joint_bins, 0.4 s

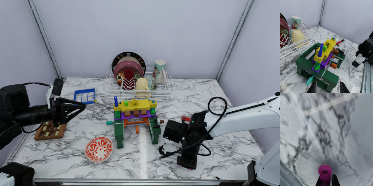R joints 64 92 48 -48 0 -6, 106 -183 26, -1 -2 -100, 94 -34 -1, 12. L joints -16 36 28 -8 44 -5, 201 220 258, 48 -86 -19, -82 -51 25, 33. Camera -186 11 652, 77 -1 -64, 0 -100 2

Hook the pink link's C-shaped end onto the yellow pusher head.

130 107 151 119 150 150 0 128 128 128 128 128 128 90
